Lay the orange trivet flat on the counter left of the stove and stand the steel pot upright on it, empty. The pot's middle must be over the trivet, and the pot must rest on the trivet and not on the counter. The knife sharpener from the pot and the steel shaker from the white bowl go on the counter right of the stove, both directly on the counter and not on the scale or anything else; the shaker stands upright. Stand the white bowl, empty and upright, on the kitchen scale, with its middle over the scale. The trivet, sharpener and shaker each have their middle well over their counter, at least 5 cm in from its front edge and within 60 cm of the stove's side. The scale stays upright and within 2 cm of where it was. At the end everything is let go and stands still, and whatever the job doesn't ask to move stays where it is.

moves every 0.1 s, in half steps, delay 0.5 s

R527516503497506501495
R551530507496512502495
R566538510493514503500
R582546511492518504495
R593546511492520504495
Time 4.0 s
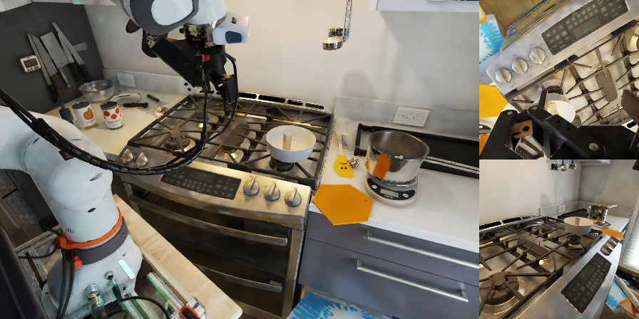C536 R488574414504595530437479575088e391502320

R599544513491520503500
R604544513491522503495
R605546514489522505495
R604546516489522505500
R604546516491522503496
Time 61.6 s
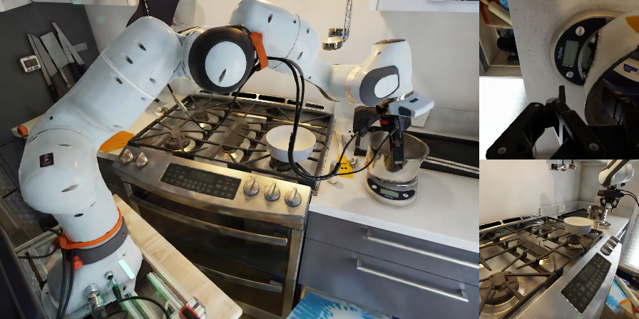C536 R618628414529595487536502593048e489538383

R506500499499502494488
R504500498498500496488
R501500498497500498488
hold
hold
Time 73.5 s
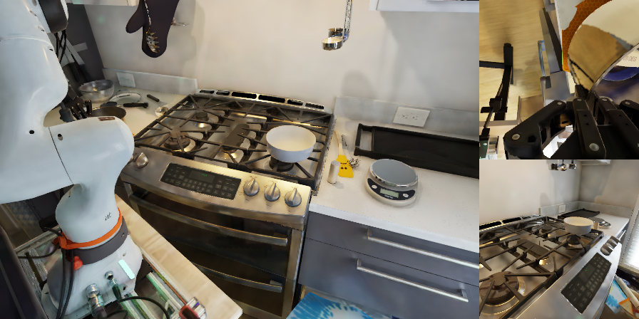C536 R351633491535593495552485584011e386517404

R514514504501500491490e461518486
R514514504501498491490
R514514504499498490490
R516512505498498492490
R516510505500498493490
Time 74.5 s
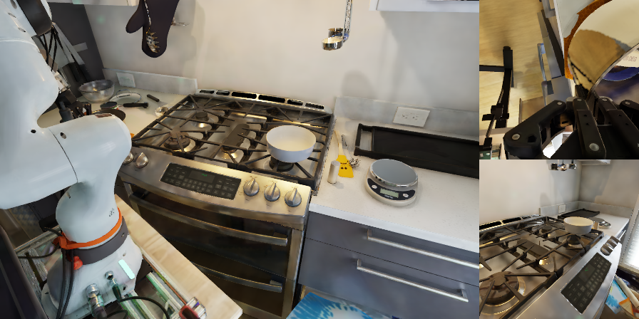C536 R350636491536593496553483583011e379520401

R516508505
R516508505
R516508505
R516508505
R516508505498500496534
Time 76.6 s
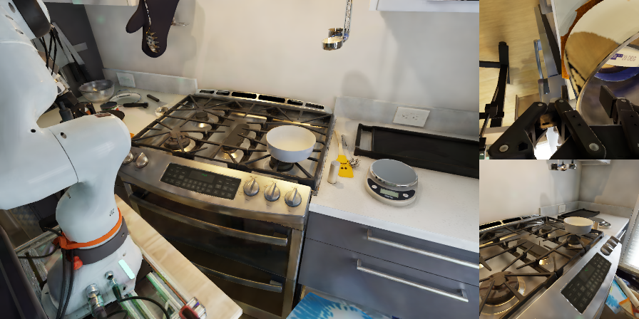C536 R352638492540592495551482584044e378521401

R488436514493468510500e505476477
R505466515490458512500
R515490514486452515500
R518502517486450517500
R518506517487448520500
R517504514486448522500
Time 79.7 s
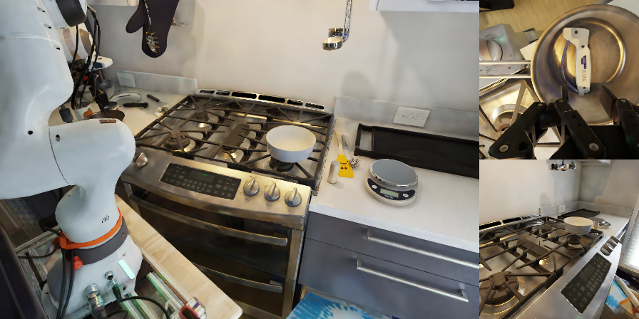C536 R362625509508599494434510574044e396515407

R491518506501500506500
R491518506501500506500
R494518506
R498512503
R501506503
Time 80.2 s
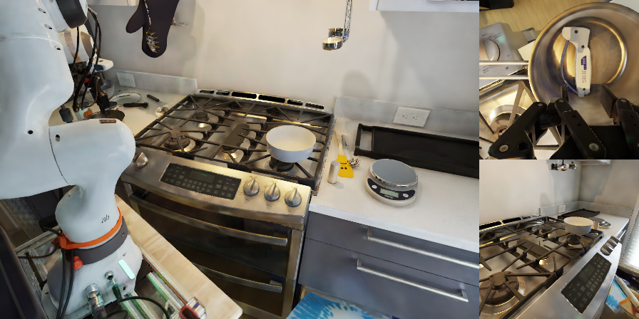C536 R362627509508600494433510574044e396516408

hold
hold
hold
hold
hold
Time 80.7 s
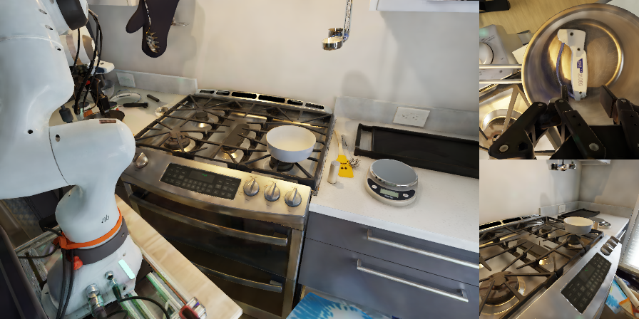C536 R361630510505600494433508574044e396517408

hold
hold
hold
hold
hold
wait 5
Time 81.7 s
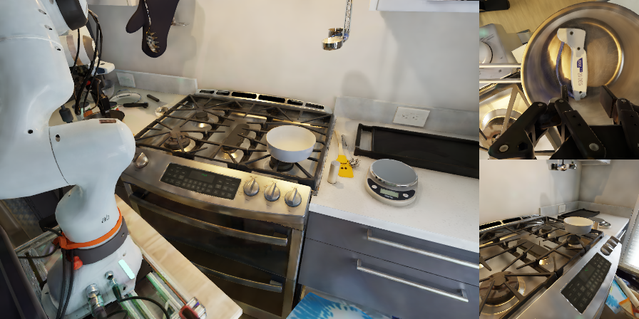C536 R361630510505600494433508574044e396517409

hold
R498522496500496500500
R493544496500492500500
R492564495500490500500
R491574496500490500500
R491570499500492500500
R492562502
R493550503
R495542504
R495536504
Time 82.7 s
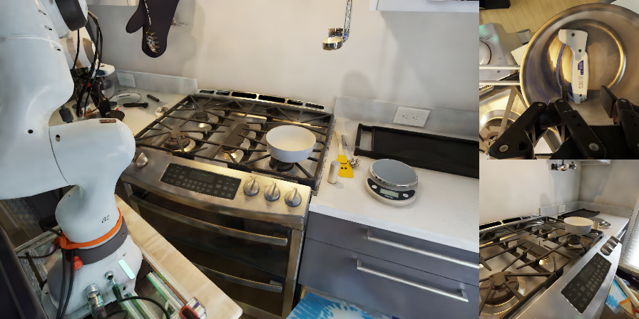C536 R360633509506600494431508572044e395518409

R493534503
R493534503
R493534503
R493532503
R493528503
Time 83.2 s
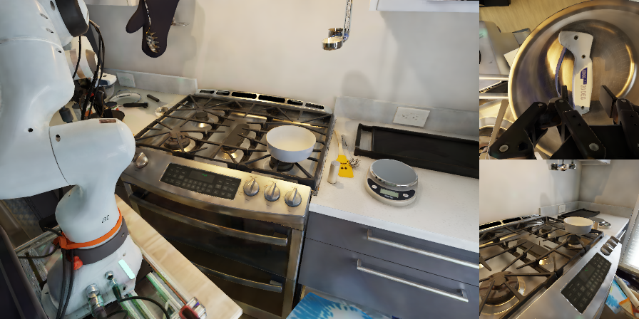C536 R360641509506600494429509570044e393521411

R493522503
R493516503
R493514503
R493514503
R493514503
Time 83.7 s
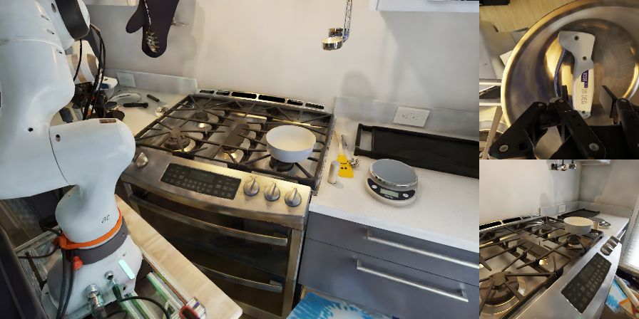C536 R360645509507600494429509570044e393523412

R498510503
R501506503
hold
hold
hold
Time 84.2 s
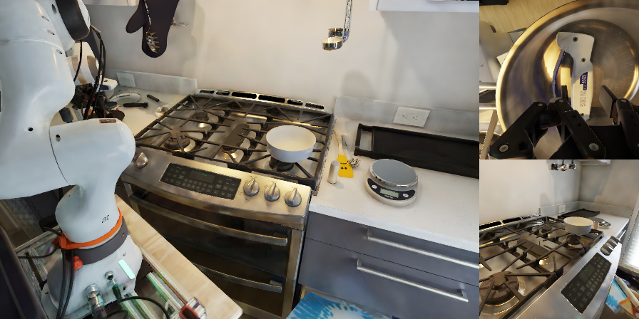C536 R359646509506600495429508570044e393523413

hold
hold
hold
hold
hold
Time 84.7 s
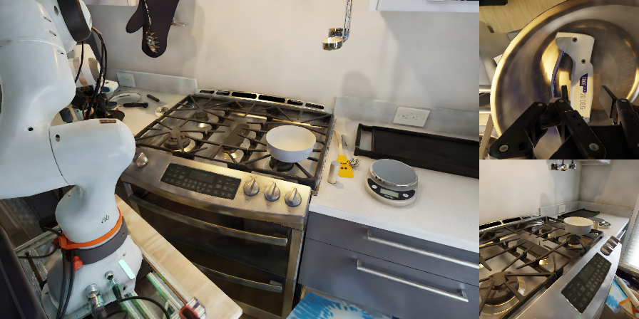C536 R359648509505600494429508570044e393524414

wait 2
R503512499
R503526499
R503536499
R502542501
R501542503
R499540504
R499528504502500501460
R498518506502500501460
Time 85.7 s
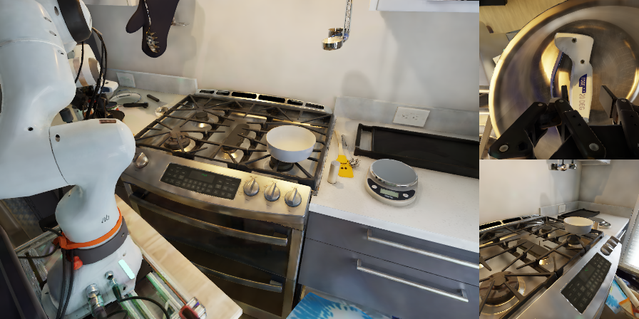C536 R359649509506600494429508570044e393525414

R498510506502500501460
R499506504502500501467
R499506504502500501467
R499506504502500501467
R498506503
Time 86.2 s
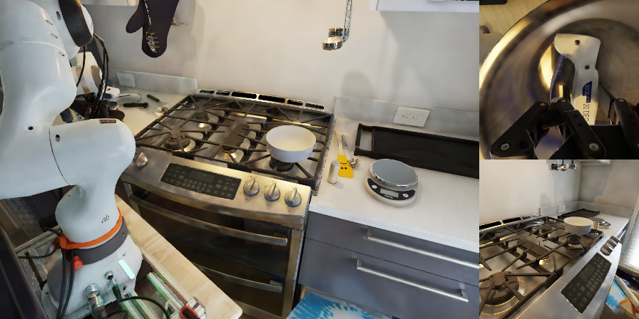C536 R360655509506600494429508570033e392527415

R499506502
R500506500
R500506500
R500482500
R500458500
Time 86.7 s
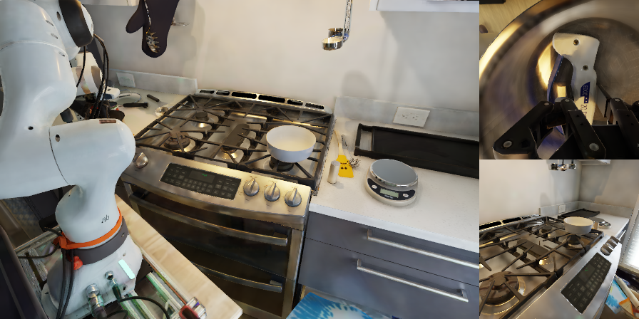C536 R359655509506600495429508570033e392527415

R501416498
R502374497
R504342491
R507324486
R510344481
R513370480
R514418478495500497490
R516454479494500494490
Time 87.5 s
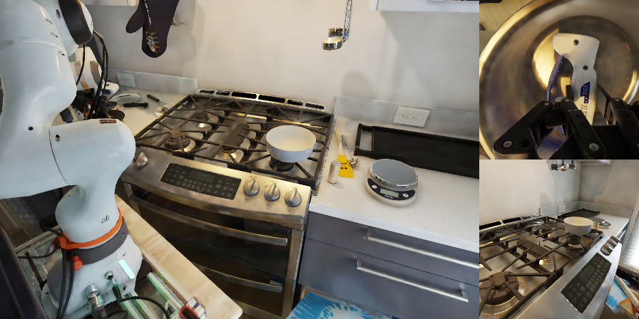C536 R358645511504600497429505570033e393524413

R515476481494500494490
R514484483496498495490
R513484484496498495490
R513484484496500495490
R510482488
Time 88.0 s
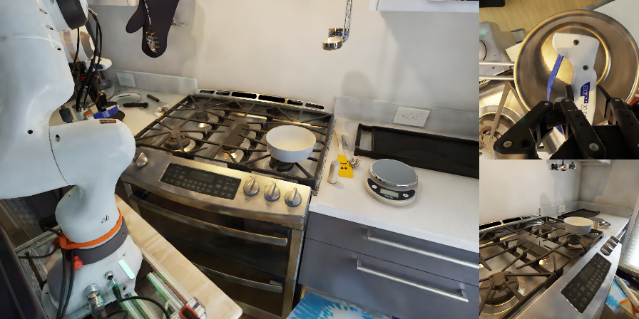C536 R358625511503600497429504570033e396516408

R508482491
R506484494
R502492497
hold
R498504496
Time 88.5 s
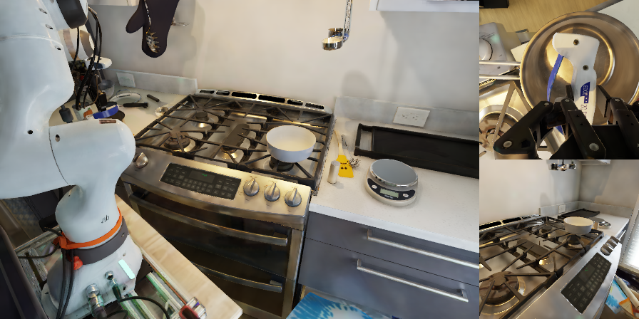C536 R359625510504600495429506570033e396516408

R498506496
R499506497
R499504497
R500504500
hold
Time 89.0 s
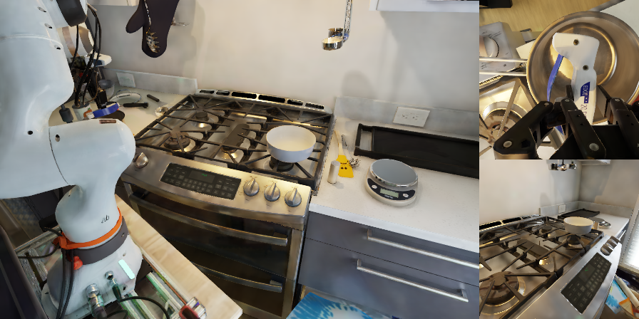C536 R360622509505600494429507570033e397515407

hold
hold
R528496494502498501490
R556494487
R571490482502494501490
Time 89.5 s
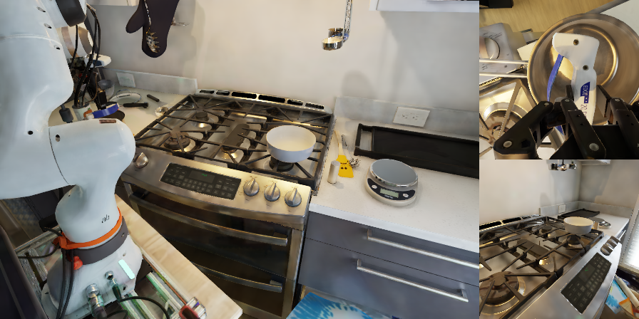C536 R359623509505600494429508570033e397514407

R585484477502492504490
R590480473502490504490
R592480469502490504490
R591480467502488504490
R592482465504488505490
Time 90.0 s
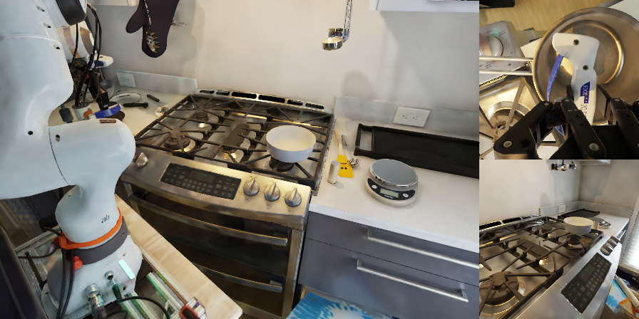C536 R363623508506600494430509570033e398513406

R590482466504488505490
R591482467504488505490
R591482467504488505490
R590482468504488505490
R590484468504488505490
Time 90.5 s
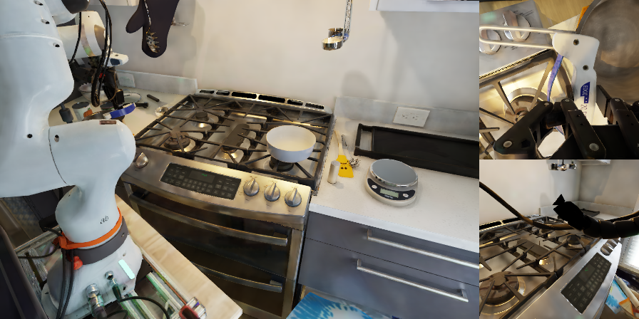C536 R382621504507600494428509569033e405507400

R590484468502488504490
R589484467502488504490
R589486467505488503490
R587488466505488503490
R588490464505488503490
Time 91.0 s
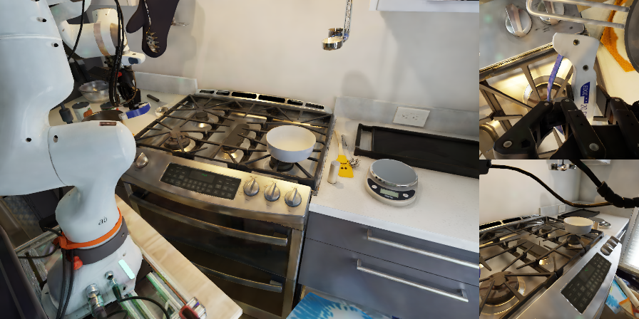C536 R400619498506600494426508567033e411501394

R586490463505488503490
R587492462505488503490
R585492462505488503490
R586492461505488503490
R586492463505488503490
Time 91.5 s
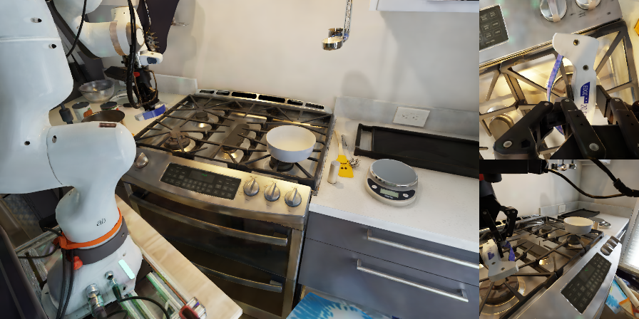C536 R416618493505600494424508564033e416498389

R586492463506488502490
R588492464506488502490
R588492464506488502490
R586492463506488502490
R588490464506488502490
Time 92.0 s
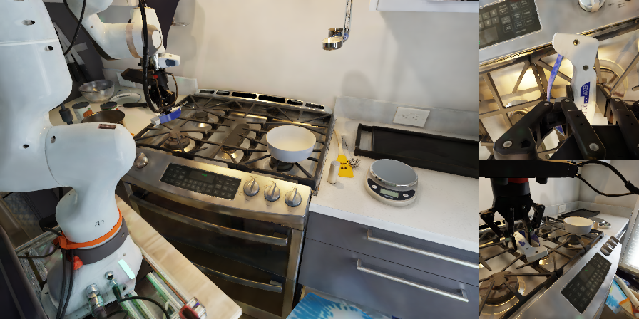C536 R434618484504600494422507562033e421495383

R588490464506488502490
R589490467506488502490
R589492467506488502490
R590492468506488502490
R590492468506488499490
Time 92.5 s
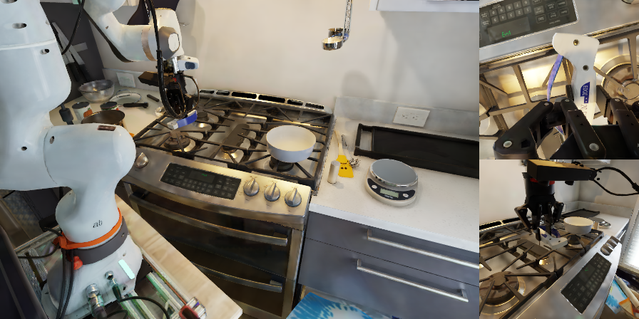C536 R451618476503600495420506559033e425493378

R590492468506488499490
R592492469506488499490
R592492469506488502490
R592490469506490502490
R594492471506490502490
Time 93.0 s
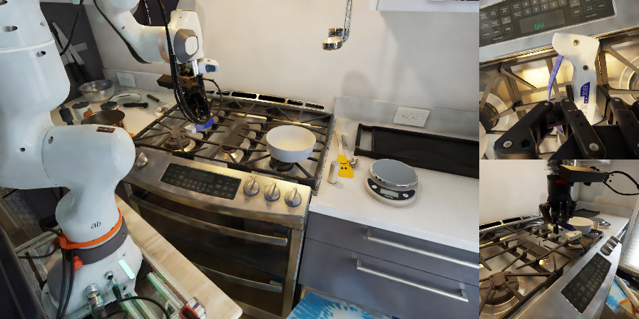C536 R466618469503600495418505557033e428493375

R591492474507490500490
R592492477507490500490
R593494479506490502490
R594494481506490502490
R600496482506490502490
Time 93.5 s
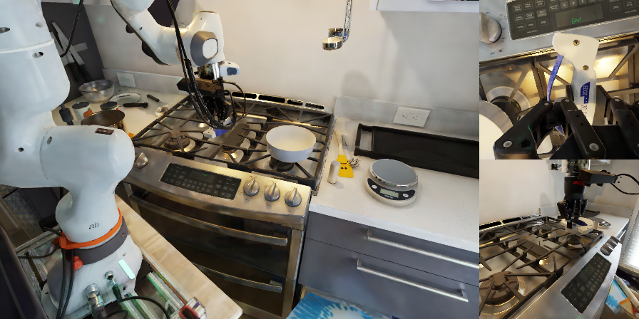C536 R482618460503600495416505554033e431492373

R605496483504490501490
R606498484504490501490
R606500484503490499490
R606500484503490499490
R608500482503490499490e534520539
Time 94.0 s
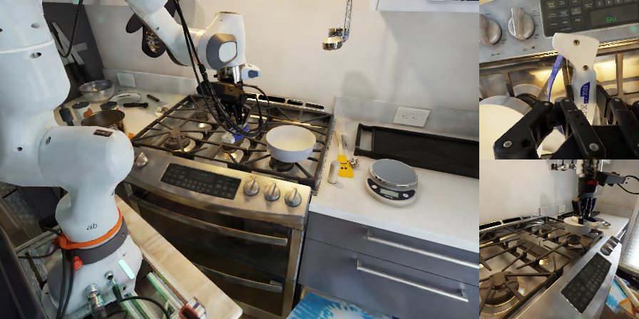C536 R498618452502600496414503551033e434493372

R608500482501490498490e537522539
R609500480502490501490
R605500483502490501490
R602500483502490504490
R602500483501490503490
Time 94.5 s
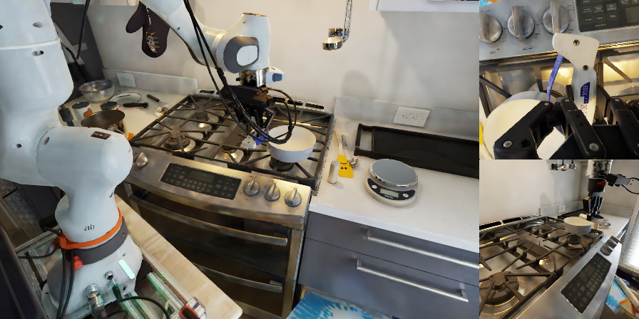C536 R514618445501600498412502548033e437494375

R602502483501490503490
R605502483501490503490
R606504481502490504490
R606504481502490504490
R609504480502490504490
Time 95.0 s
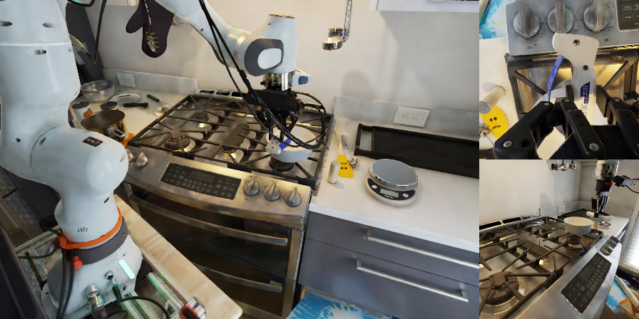C536 R531618437502600498411503546033e442497379

R608506482502488504490
R608506482503488502490
R606516484503488502490
R605524485503490502490
R604530487502490504490
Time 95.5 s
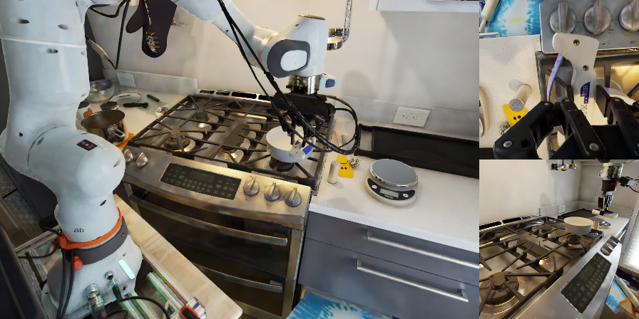C536 R549618428502600498410502543033e450501384

R600544489502490504490
R599554491505492503490
R596562492505492503490
R591572493505492503490
R587576495505492503490
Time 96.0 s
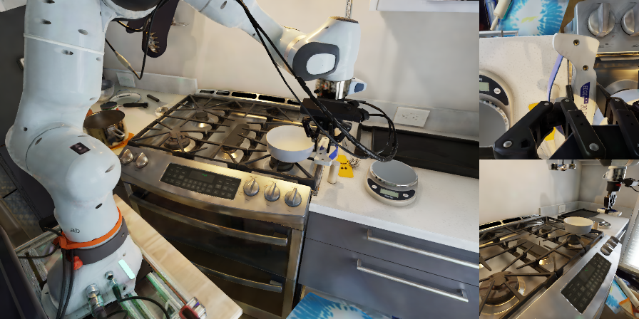C536 R564619421502600498409502541033e458507388

R583580497505494503490
R569588505505494503490
R554596509506494502490
R543596514506494502490
R537574517507494500490
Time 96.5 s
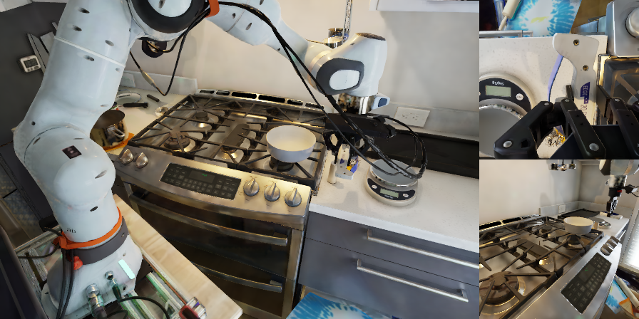C536 R578627415501600497408502540033e469518391

R534564518508494498490
R531556518508494498490
R528550516508494498490
R525542516508494498490e528532487
R525538516511494498490e526530486
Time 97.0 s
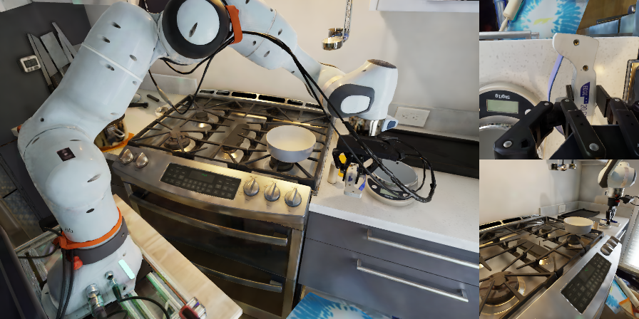C536 R585642413499600496408501540033e478529393

R524534514509494497490
R525532509508494498490
R522530510507494497490
R521532512507496497490
R523532513507496497490
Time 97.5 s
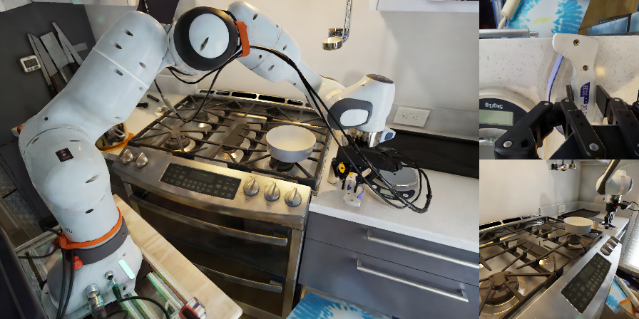C536 R586651413499600496408501539033e481534394

R522528514508496498490
R522524514508496498490
R522518514508496498490
R523514513508496498490
R521512512509496497490
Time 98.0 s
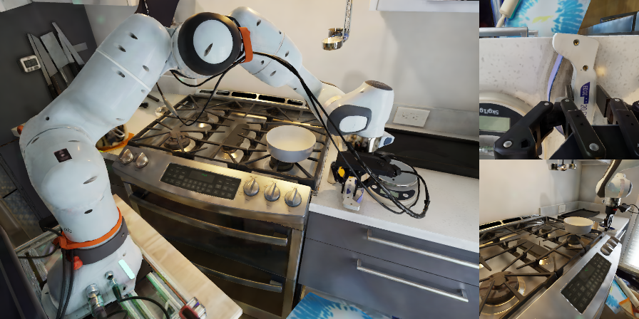C536 R587655413499600496408501539033e482536394

R520512513508496498490
R518512512508496498490
R517512511508496498490
R514510507506498499490
R507508504
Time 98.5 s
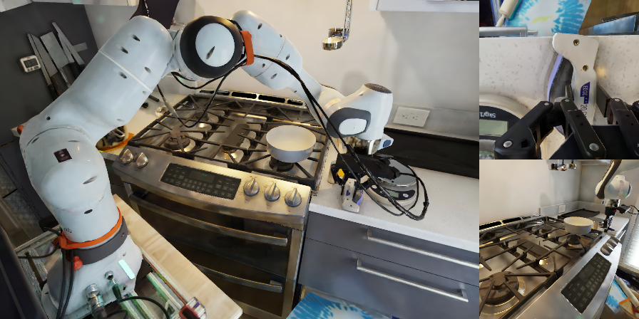C536 R587656413499600496408501539033e483538394

R501508503
R496508502
R494508501
R494508501
R494508501
